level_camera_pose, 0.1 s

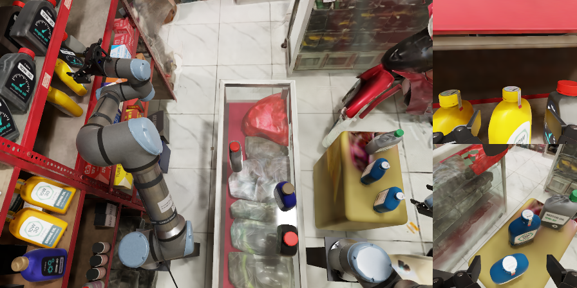R 684 1192 205, -39 77 51, 80 1 60, 88. L -658 882 682, -98 7 20, 20 1 98, 88. Camera 1246, -9 93 35, 100 10 0
R671798301461577551580501560088 L336721420402507520520501598088

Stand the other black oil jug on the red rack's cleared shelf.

R671798301461577551580501560087 L344713414409506541542500591088
